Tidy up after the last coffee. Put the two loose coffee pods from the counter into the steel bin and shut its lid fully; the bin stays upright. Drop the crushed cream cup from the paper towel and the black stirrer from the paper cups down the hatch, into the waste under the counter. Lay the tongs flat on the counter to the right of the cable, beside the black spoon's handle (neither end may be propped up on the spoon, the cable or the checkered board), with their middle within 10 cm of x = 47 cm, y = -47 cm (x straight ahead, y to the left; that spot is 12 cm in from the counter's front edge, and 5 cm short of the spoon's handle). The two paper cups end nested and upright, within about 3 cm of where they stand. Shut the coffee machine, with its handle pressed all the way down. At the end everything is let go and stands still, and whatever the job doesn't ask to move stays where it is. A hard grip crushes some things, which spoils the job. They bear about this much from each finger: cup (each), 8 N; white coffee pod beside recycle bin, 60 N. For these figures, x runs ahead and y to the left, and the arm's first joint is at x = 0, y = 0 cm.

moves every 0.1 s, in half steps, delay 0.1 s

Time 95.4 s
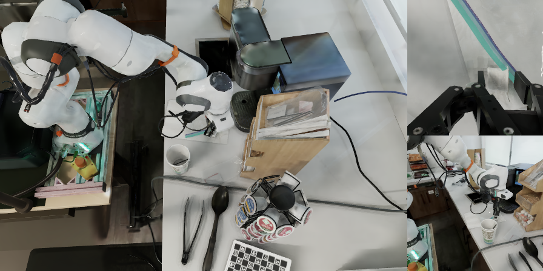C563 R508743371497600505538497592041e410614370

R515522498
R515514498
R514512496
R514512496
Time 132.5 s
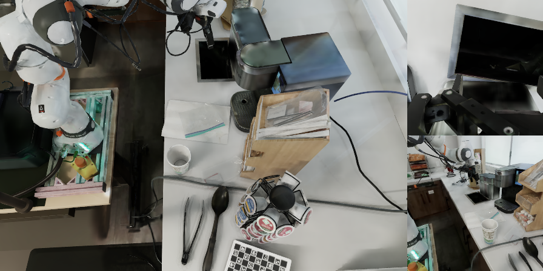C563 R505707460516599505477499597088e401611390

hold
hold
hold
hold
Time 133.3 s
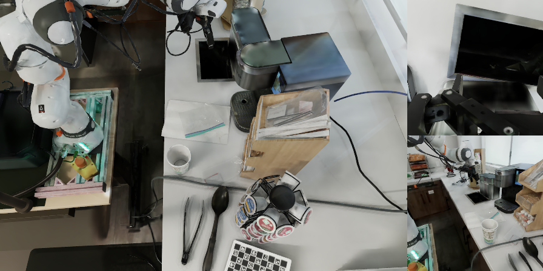C563 R505707461516599505477499597088e401611390

hold
hold
hold
hold
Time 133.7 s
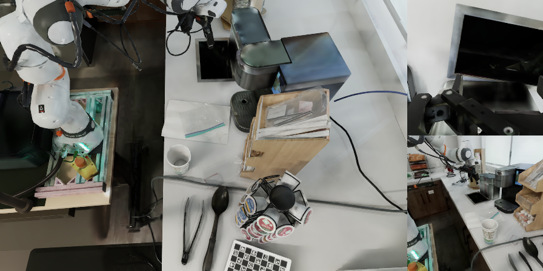C563 R505707461516599505477499597088e401611390

done
